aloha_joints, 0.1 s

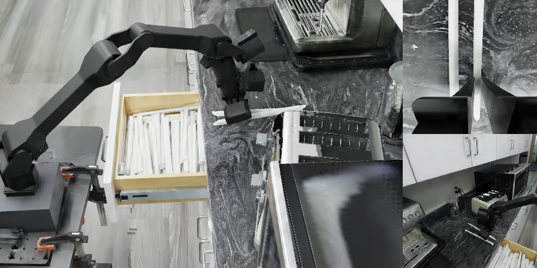R joints 24 146 125 -53 8 22, 516 206 25, 32 -1 -95, 1 -100 2, 8. Camera 355 -771 864, 4 74 -68, 100 -6 0
[0.421, 2.543, 2.188, -0.926, 0.139, 0.388, 0.09]

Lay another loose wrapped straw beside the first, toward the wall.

[0.420, 2.553, 2.190, -0.919, 0.136, 0.387, 0.08]
